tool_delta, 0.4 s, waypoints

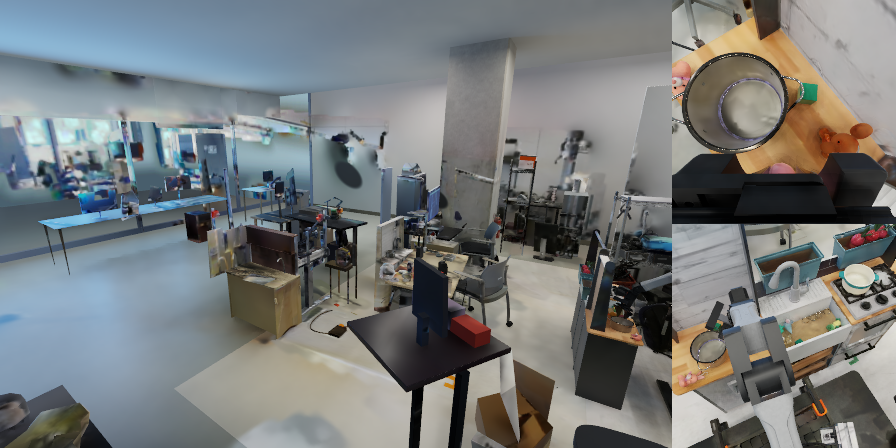R 2130 1282 2148, -46 88 -13, -33 -3 94, 38. Camera 1475, 0 25 97, 100 0 0

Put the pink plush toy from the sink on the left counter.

R507510508497504496495
